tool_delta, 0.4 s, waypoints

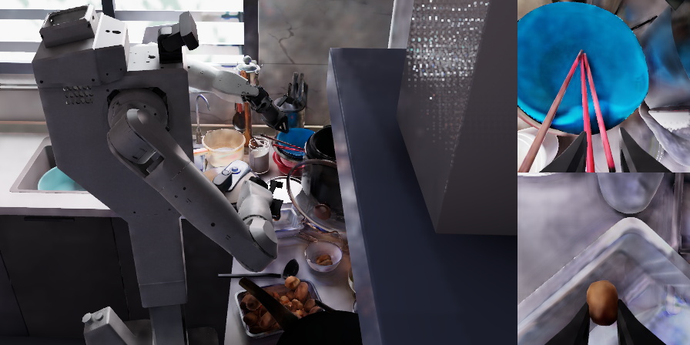R 62 1305 1621, 36 86 37, 86 -14 -50, 21. L 101 1120 1937, 54 82 20, 52 -13 -84, 25. Camera 1356, 0 56 83, 100 0 0

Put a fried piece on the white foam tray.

R494495512501500500498 L501500500500499499501
